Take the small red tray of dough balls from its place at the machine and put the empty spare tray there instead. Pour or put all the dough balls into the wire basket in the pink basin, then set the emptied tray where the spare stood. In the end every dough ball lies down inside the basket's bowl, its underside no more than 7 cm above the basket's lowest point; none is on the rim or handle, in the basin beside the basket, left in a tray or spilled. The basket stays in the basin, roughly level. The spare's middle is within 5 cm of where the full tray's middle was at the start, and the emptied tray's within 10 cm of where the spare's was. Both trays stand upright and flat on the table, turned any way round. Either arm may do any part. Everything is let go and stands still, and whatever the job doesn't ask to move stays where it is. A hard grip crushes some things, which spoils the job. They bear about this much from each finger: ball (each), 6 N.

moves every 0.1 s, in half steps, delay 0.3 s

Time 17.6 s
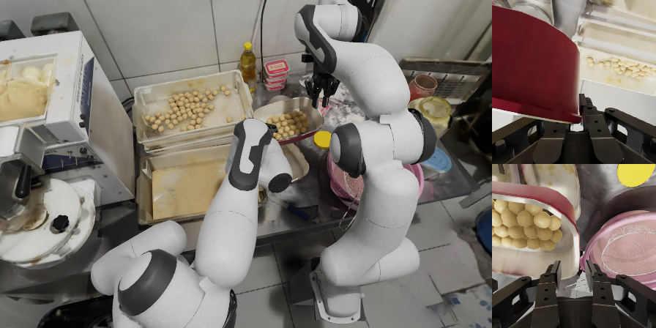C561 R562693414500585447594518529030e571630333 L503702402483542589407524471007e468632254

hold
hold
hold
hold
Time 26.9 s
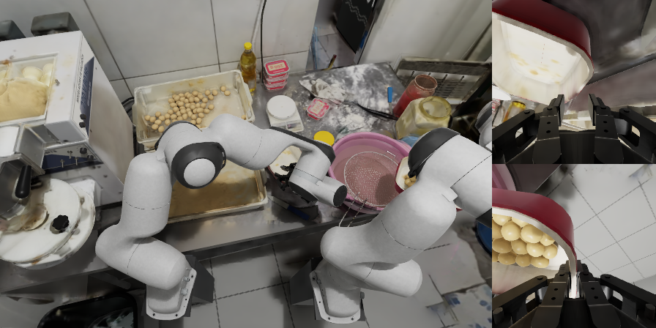C561 R684718335474587459588504453005e603620308 L530756378456567560432519429030e462641335

R506500497 L493492507
R502500500 L495490509
L497490507
L499490504
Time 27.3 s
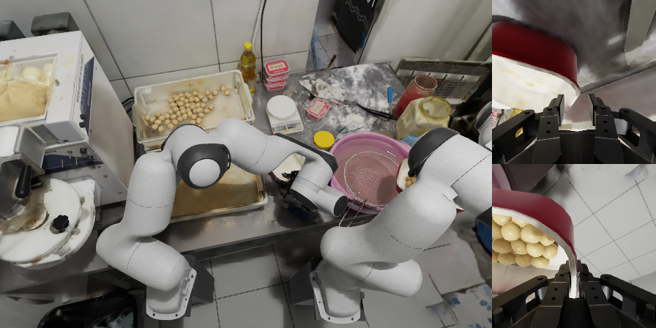C561 R686718335475587457589503454005e603621308 L530759375455566560430517430030e464643336

L500492500
L502494498
L501496496
L499500496
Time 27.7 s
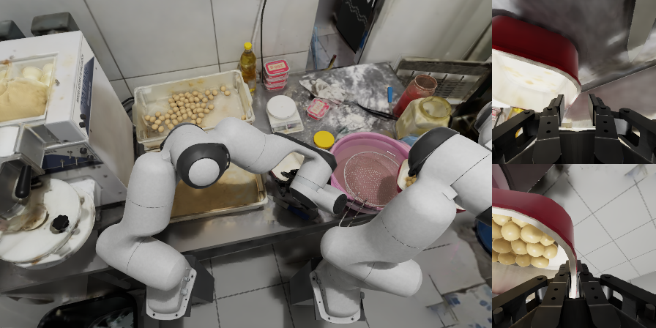C561 R686718335475587457589502454005e603621309 L530758376455566561431517430030e464643336

L497502496
L497502496
L498502498
hold
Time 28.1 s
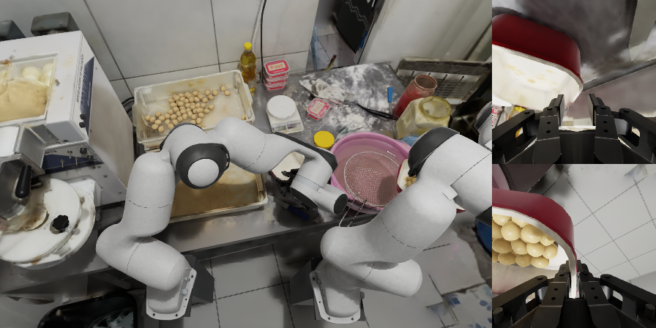C561 R686718335475587457589502454005e603621309 L530758376455566561430517430030e464643336

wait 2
R500498498 L497514505
R500496498498500498495 L494528511
R498494498 L491546518
R498494500 L490564526
R496492501498502498495 L494570527
R494492501497502496495 L498570525
R492490501495502497495 L504558516
R490490501 L512544510
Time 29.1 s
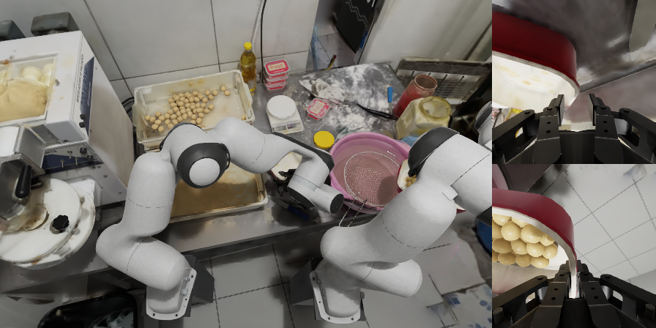C561 R686718335476587457589501454005e603621309 L527762379454565561430516430030e464644337

R486484502493500495495 L517530507499498494500
R484480502491502491495 L519522507501498494500
R481474505488502488495 L519516507501498494470
R475470506488502486495 L517516507501498494470
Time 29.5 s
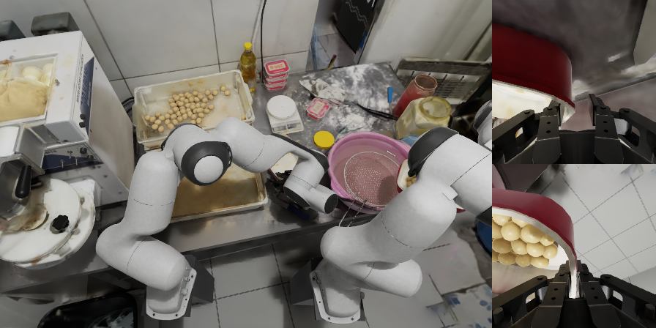C561 R686718335478587455588498453005e603621309 L525767380454565560430515430030e464646339

R471462506485502482495 L517514506501498494474
R466458505483502480495 L517514504501498496484
R462450506482500474495 L518500501499498496492
R460444506479500471495 L523486503499498496492
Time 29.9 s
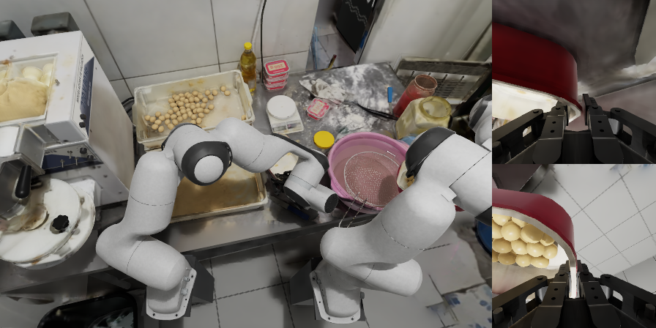C561 R686714336484585450587488452005e601620308 L526767380455566560430516430008e464646339

R453438509479500467495 L524470500499498496492
R449438514477500465495 L526456500
R444438517476500463495 L520434509499508496492
R440440519474498461495 L515416518499516494492
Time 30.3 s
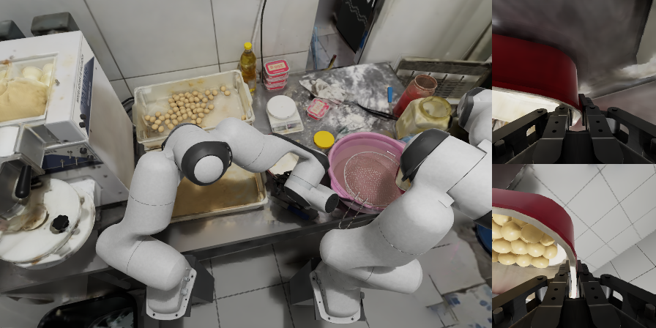C561 R683706338497580441584470454005e596618306 L527766380456566561430516431008e464645338

R437442524472498460495 L497398523499526492492
R431444527469498458495 L481384521499534492492
R426448533469498454495 L453368511501536494492e404372387
R425450536466498452495 L433356500504536497492e403364341
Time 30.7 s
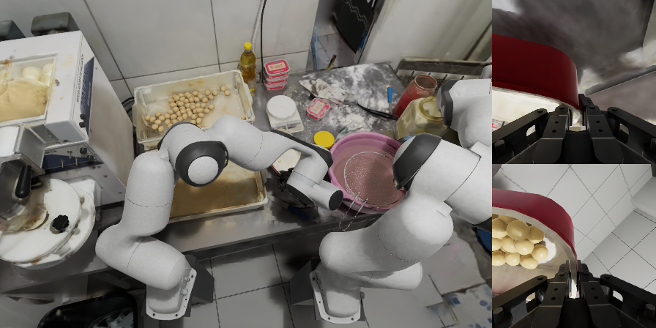C561 R676695343512571430575448460005e592616304 L531756382461568562426518435008e460639335

R417460543464498449495 L412348479507526503492
R414466547462498447495 L402340464511516506492
R407482557459498445495 L389332448516500510492
R403492565457500444495 L381324437518488511492
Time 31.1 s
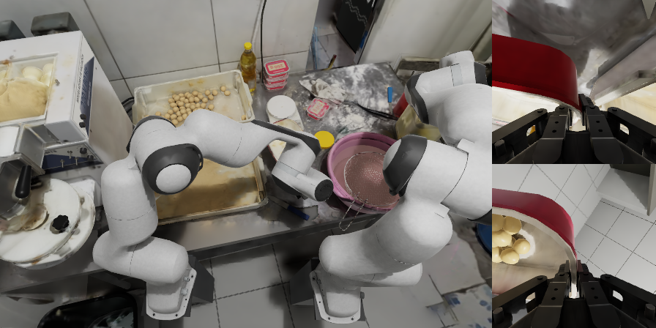C561 R664687349528554421560426470005e587616306 L526739383475571565417519447008e448625320

R396504574455500442495 L374314428520474509492
R393512583455500440495 L373300426523464505492
R390516591454502438495 L374296416522456501492
R385520596454502438495 L372308402516450498492
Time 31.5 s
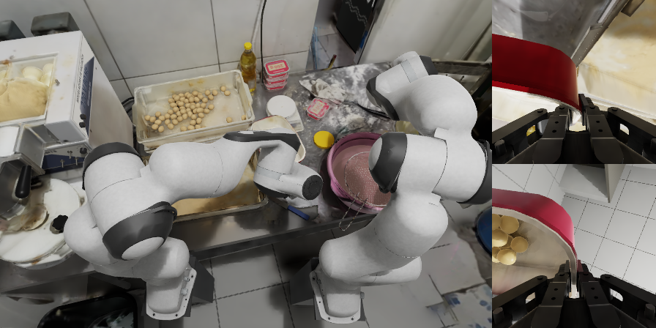C561 R648684357540530413537408486005e583620315 L510721374467571562419513442008e440615286

R381524599456502436495 L372332388508446497492
R380528601456502436495 L373350380501444496492
R389534594461504441495 L376366373499440496492
R400538588464504447495 L381372368497438496491
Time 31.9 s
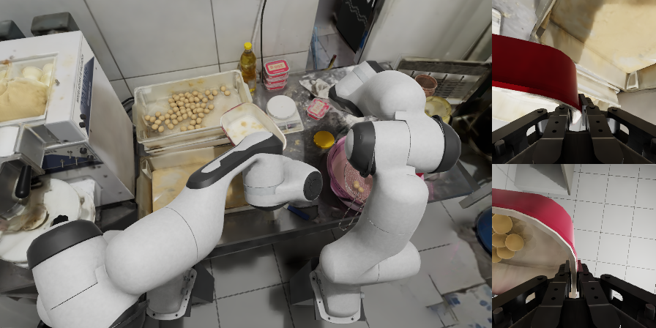C561 R630687368545499411509401505005e576630332 L490693361450565557437518424009e432619254

R426538570473504458495 L386380362497434496491
R446534555479504467495 L389384357499432496491
R469524535488504477495 L390394351501426496491e500552435
R485512520494504485495 L392400346503422495491e515554437
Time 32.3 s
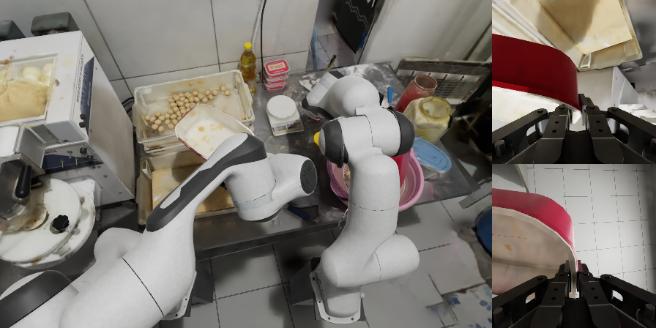C561 R614690380542472414484404523005e569646347 L469675342433564537466518408009e424626239

R494504513497502490495 L391412343503416495491
R495502507499502494495 L393420338503410495491
R495502505 L393434338503408495491
R495504505 L395444342505406495491
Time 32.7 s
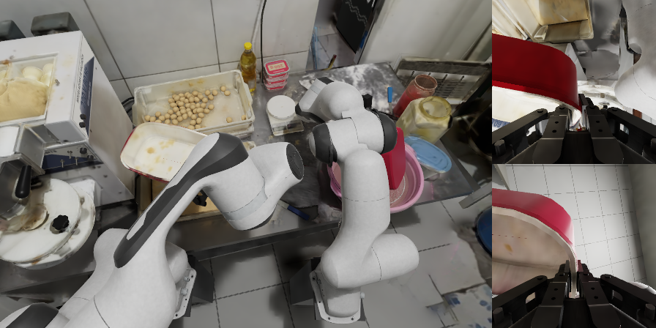C561 R611693383539465414477407527005e566654352 L450660319423563509504518402009e423634229

R494508503 L408460360505414495491
R494508503 L415470377506422497491
R496508503 L433480407504440501491
R498504500 L449488429502452502491
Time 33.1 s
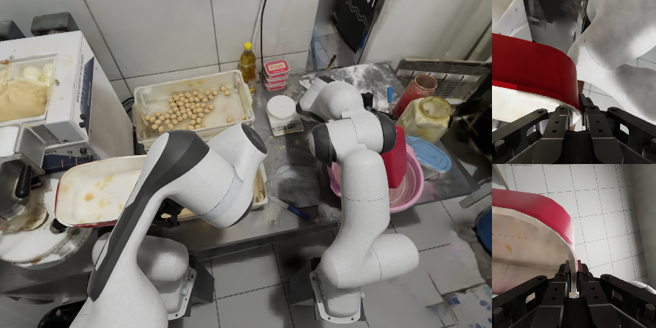C561 R611692384538465414476407527005e566655353 L433652295429565473549518414009e427642222

L471492456503470504491
L484492476503482504491
L492490487501492504491
L495486493501494504491
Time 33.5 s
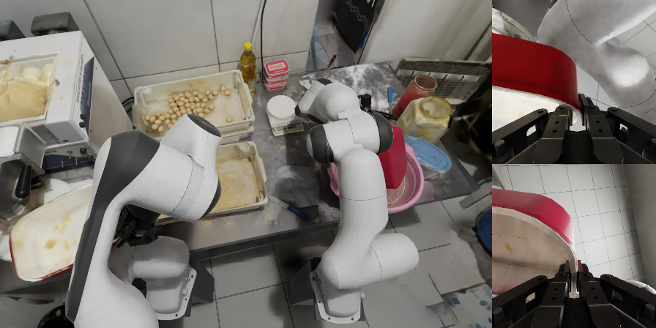C561 R610694384538463415474408528005e565656354 L425651284439566456570518430009e430647218

L495486493501496504491
L495486493501496504491
L497488494
L499490496
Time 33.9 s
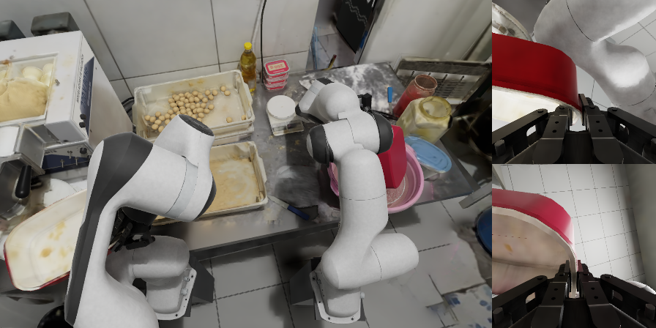C561 R611693384537464415475407528005e565657354 L424651283440566455571518432009e431648218

L500492500
L502492500
L502494502
L502496502
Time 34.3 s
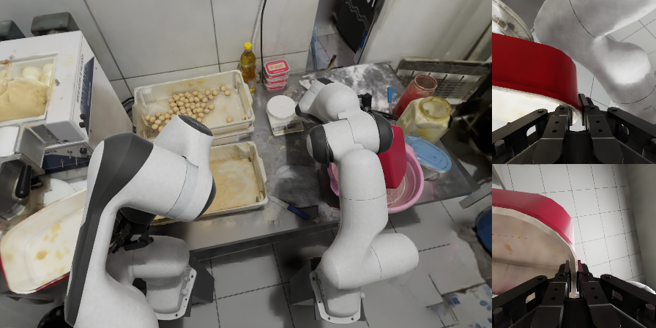C561 R611693384537464415475407528005e565657354 L423650282439565454572520433009e431648218

hold
hold
hold
hold
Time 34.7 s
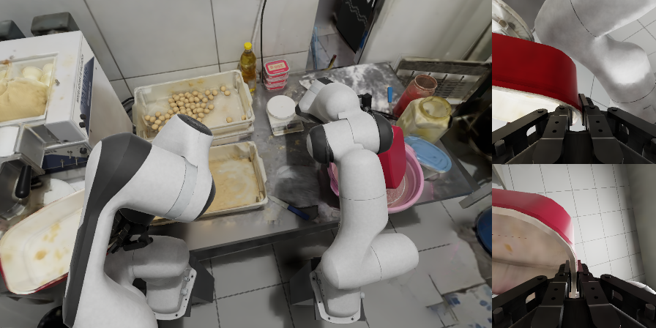C561 R610693384537464414475407528005e565656354 L424650282440565455572520433009e431648218

hold
hold
hold
hold
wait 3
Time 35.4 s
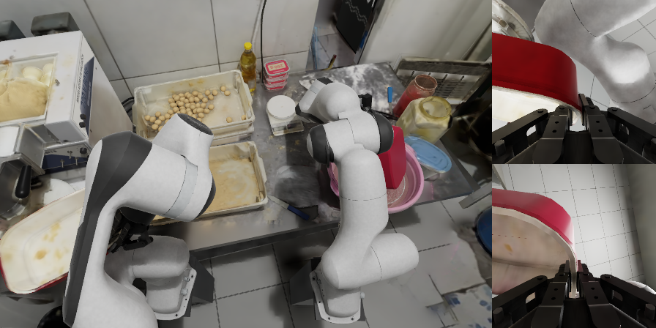C561 R610693384537464414476407528005e565656353 L424650282440565454572519433009e431648218

hold
R497488505505498509495 L492502485500490498491
R493476509511498519495 L484504472500482498491
R488454514520496537495 L464514439499460496491
R484436517528494552495 L448524409501442494491
R477418522537490571495 L430540375501420494491
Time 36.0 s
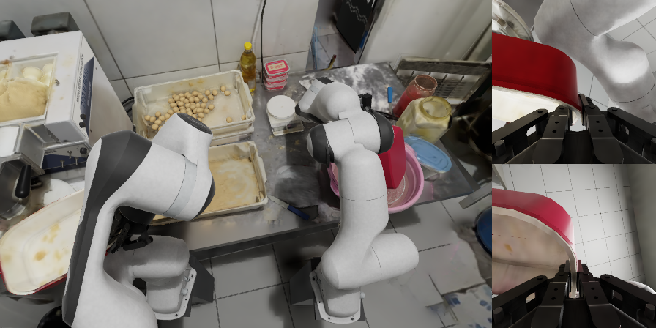C561 R610692384538466414477407527005e565654352 L423649281441565452574519435009e431648218

R471410525545486586495 L421556352503406493491
R468422527544484590495 L419576340505398493491
R468438529542482591495 L423590336505396495491
R467472533538480587495 L425610339506396497491
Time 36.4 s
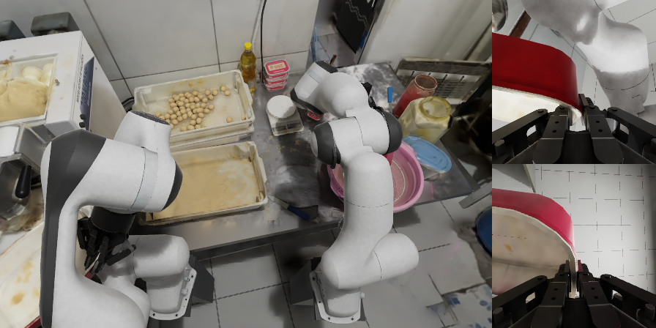C561 R606683387548491413505401512005e566643345 L414649266464565433593516466009e434652215

R464504542533480586495 L428624345504396499491
R455546553528478589495 L428650359504402501491e579586490
R447578565526478593495 L428666371504406501491e581560502
R440618574525478595495 L428686402503416504491
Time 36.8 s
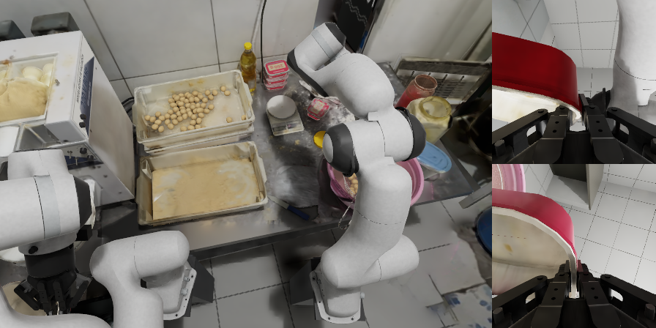C561 R599674390550534421548413493005e569631334 L400659241508566426596514522009e441664211

R435648579523478596495 L426696428501424504491
R438670574518478590495 L420702466497436505491e506466513
R443680567515480583495 L414700495494444503491e467442509
R450688558513482573495 L413690527492446499491
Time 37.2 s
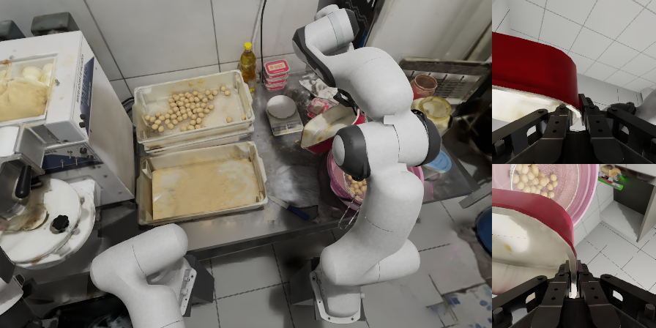C561 R588688400533567434584448489005e572628330 L389685222543568440573512567009e447671210

R454692554512484567495 L414678545491448497491
R464680542510486555495 L408666573491448497491
R473664534509486547495 L403660596493448497491e334458497
R482650527508488539495 L404646628496446499491e320476503
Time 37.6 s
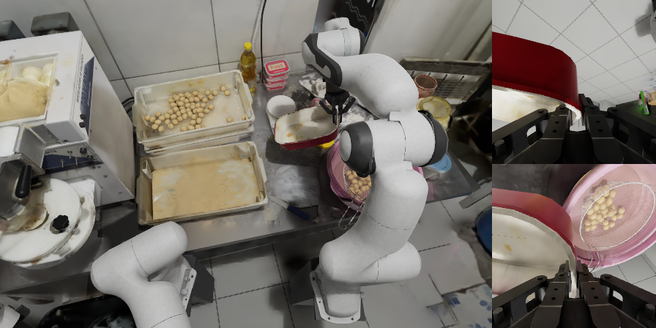C561 R578715409508581442599486493005e576630333 L378718223559569457549513586009e441670210

R485640522507488535495 L407634650498444498491
R491630518506490529495 L408614670498440498491
R494624515506490527495 L410600683500438498491
R498612512505492521495 L411578698504436497491e357536528
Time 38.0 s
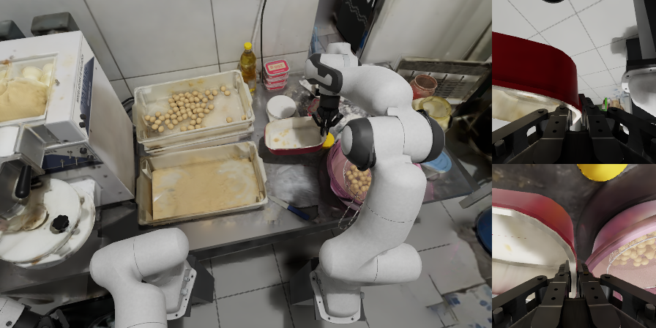C561 R574738412493584446600506497005e579634338 L365743238569567473523516596009e420668209

R500604512505494517495 L410562710506434499491e373540531
R502594512504494512495 L412540720508430501491
R504586514503496508495 L415524725508428501491
R504572514503496506495 L425510714510432499491
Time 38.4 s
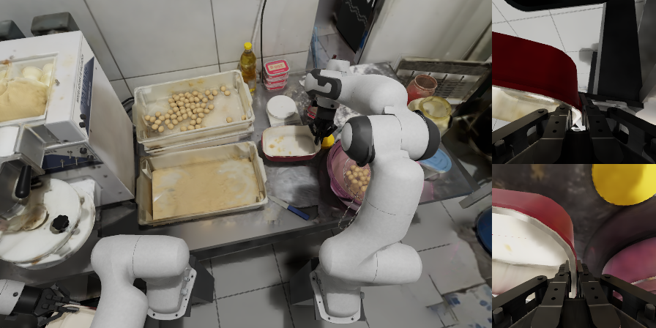C561 R572755412487584448599515500005e581639342 L352757264574567494491519598009e398671212

R504560514503496506495 L435504700512436496491e442546519
R506542511501496506495 L454500661514448496491e459540512
R506528511501496506495 L467498626514460496491
R506520513503496506495 L483496586514476496491
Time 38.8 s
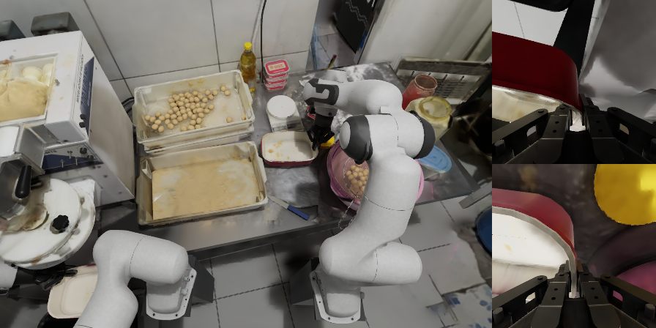C561 R572764412486584448599516500005e582643345 L339760292569570518458519588009e386674216

R506518515503496506495 L495496559514486496491
R506516513503496506525 L501496546514492496491
R506514511501496504525 L502496542514494496491
R505510509501498504523 L504494542514496496491
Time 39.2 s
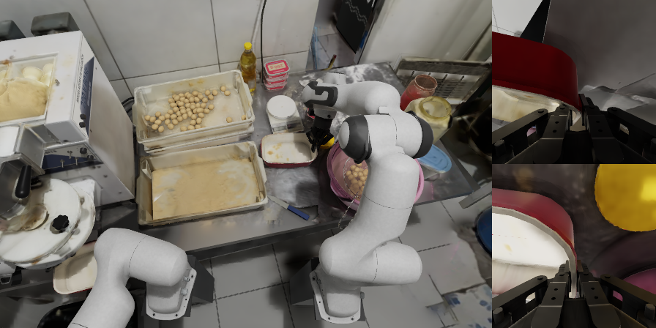C561 R572766412486584448599517500005e582644346 L334761303566570528445519581009e382675218

R501506510500498502514 L505494544514496498491
R503488510500500500505 L504496538512496498491
R504472512 L504498528508498499491
R509438517 L504498516
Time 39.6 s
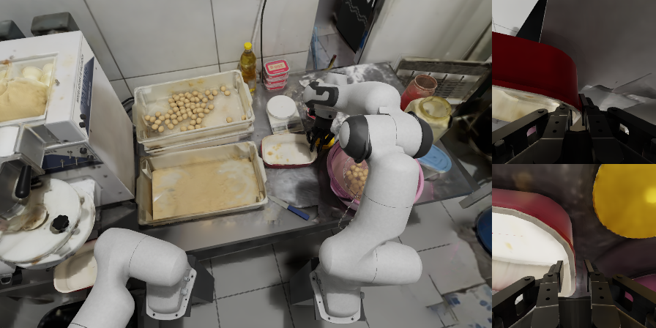C561 R573768413485584449598519502030e583645347 L334760305566568531444518581009e382676218

R513410518 L503498506
R514384510
R512368500 L501496496
R506364485498500498540 L501496496
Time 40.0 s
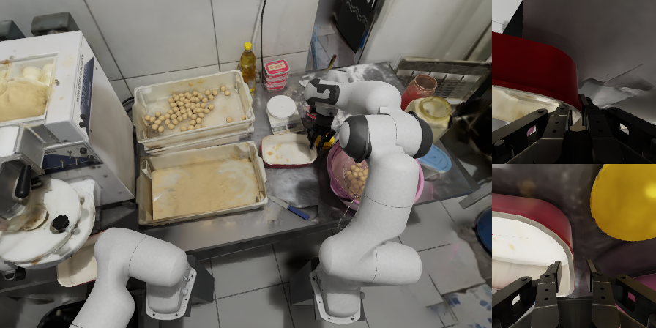C561 R574763416484585449598519502030e583644346 L335761308567566534443515581009e381679217

R502364473498500498540 L501496496
R499388470496500499540 L501498496
R499410468496500499540 L501498494
R500446474496500499534 L501498494
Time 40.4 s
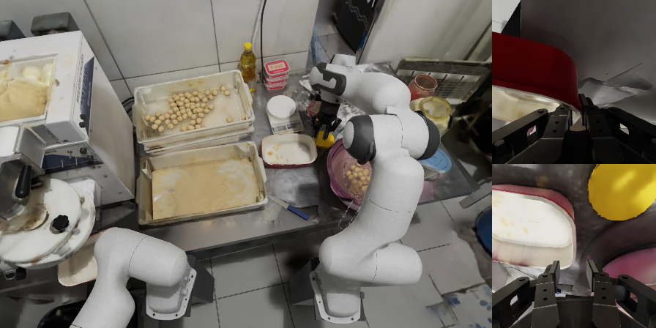C561 R575745418484585450598520502042e583639342 L335760309567566534443515581009e381679217

R501472478496502499525 L501498494
R499488480495502497517 L501500494
R499494480495502497508 L501500496
R499494480
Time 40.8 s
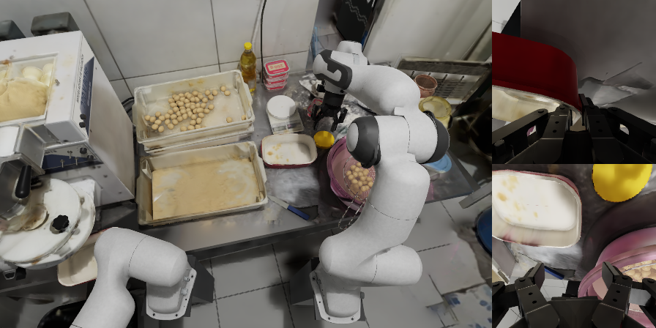C561 R575734416484585450598520503077e583635338 L335760309566567534443515581009e382679217

R499494480
R500494484
R500494488
R501492492
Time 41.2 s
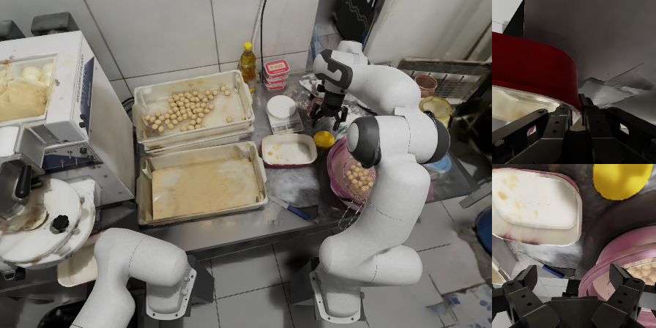C561 R575734416484584449598520503085e583634338 L335760308566567534443516581009e382679217

R501494496
R502496498
hold
hold
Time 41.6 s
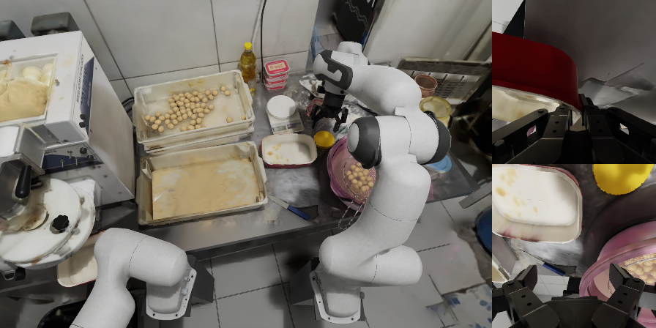C561 R575733414484584448598519501085e583634337 L335760308566567534443516581009e382678217

R502504502
R502504502
R503504504
R503502504
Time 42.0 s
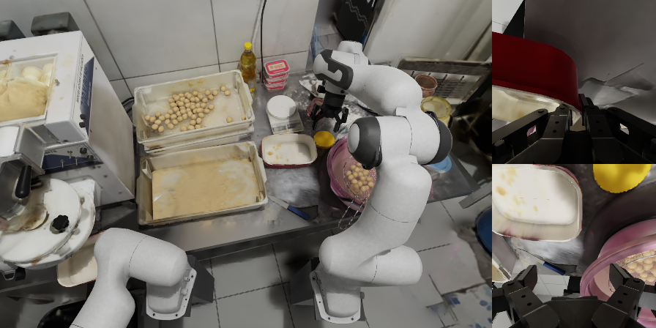C561 R575733414484584448598519501085e583633337 L335760308566567534443516581009e382678217

R501502504
R501502504
R501502504
R503502504 L492498511504494501491
R501502504 L485496522507486503491
R501502504 L473500547507474503491
R501502504 L467502566506464501491
R501502504 L474516569504464499491
R501502504 L482528565504468497491
R501502504 L491536550503480495491
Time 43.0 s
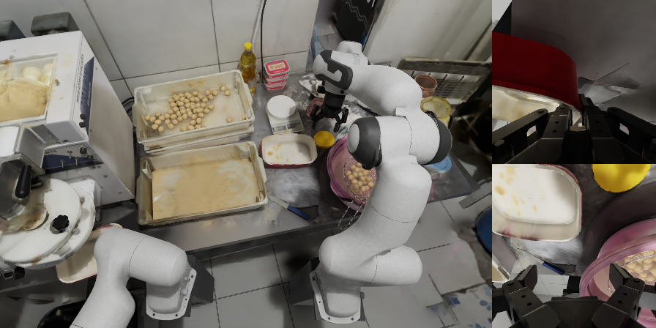C561 R575733414485584448598519502085e582633337 L330760313560568541435512575009e382679217

R501502504 L497540535503488495491e484530504
R501502504 L498540525501494496491e485526506
R501502504 L496538517
L496528513
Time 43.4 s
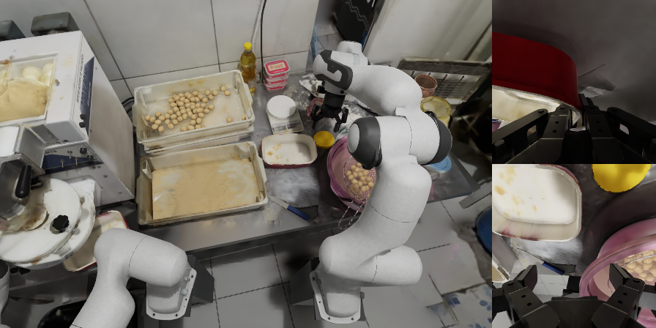C561 R575733414485584448598519502085e582633337 L328763320555568549427511567009e381680217

L493518509
L491514505
L491514505
L491514505500498500521
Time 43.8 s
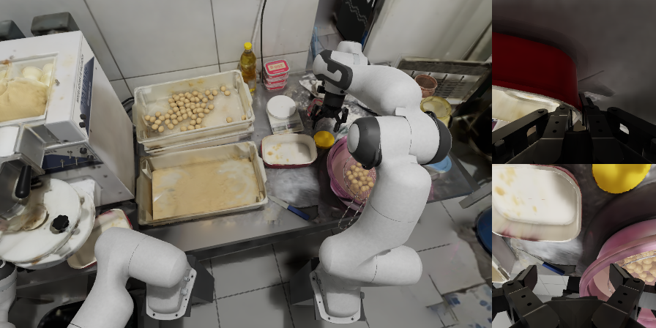C561 R575733414485584448598519502085e582633337 L329767322556567549426512567009e380681218

L491512505500498500521
L491510505500498500520
L492508503500498500511
L490492500
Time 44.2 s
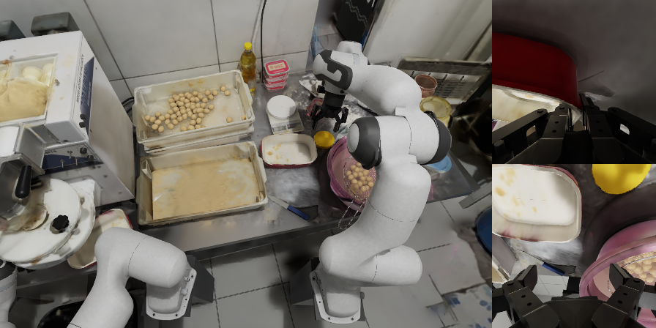C561 R575733414485584448598519502085e582634337 L329767322555567550426512566019e380682218

L487476494
L480448487
L475422484
L487412484503500495500
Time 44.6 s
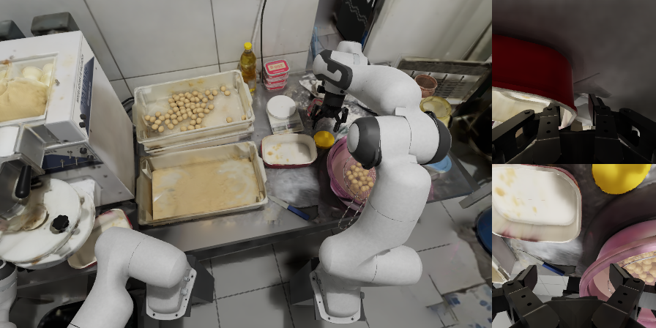C561 R575733414485584448598519502085e582634337 L327767322555567551425512566030e379683218

L500416484505500495500
L517440479505500493540e525464490
L531460477503502493540e529466490
L544480471495504497540
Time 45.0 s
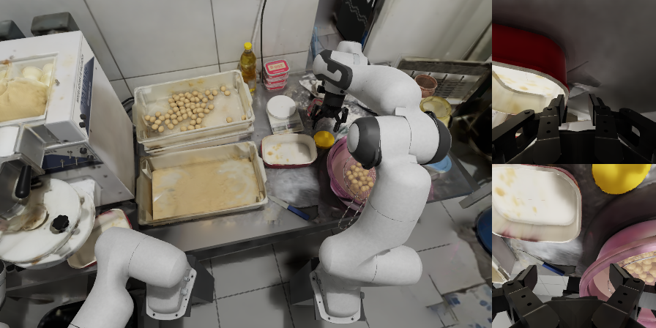C561 R575733414485584448598519502085e582634337 L323758322553566553424509565030e380681218

L553494466492508499540
L548494470492508501534
L537494474492508501525
L527494480492508501516
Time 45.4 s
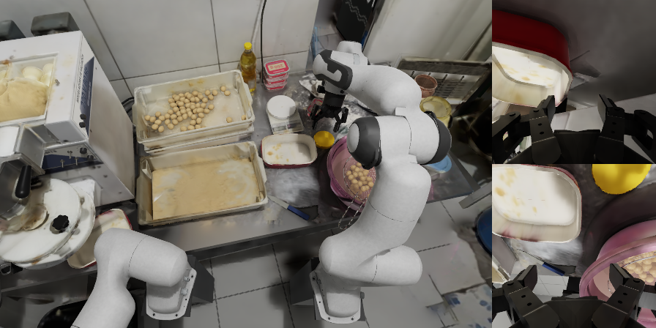C561 R575733414485584448598519502085e582634337 L324755321553565554423510563060e382680217

L522492483494508501507
L520492483494508501500
L518492485496506501500
L516492485496506501500
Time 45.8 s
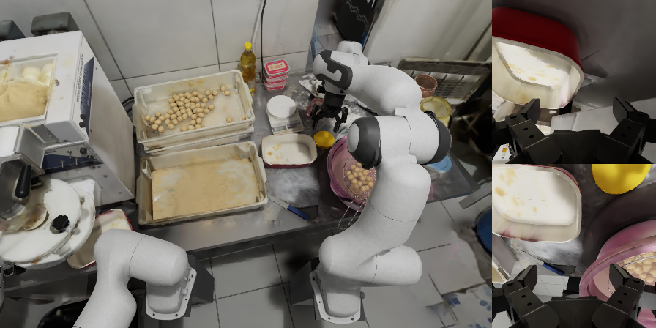C561 R575733414485584448598519502085e582634337 L327755320554565553424511564085e384678216

L512494488
L509494491
L505496495
hold
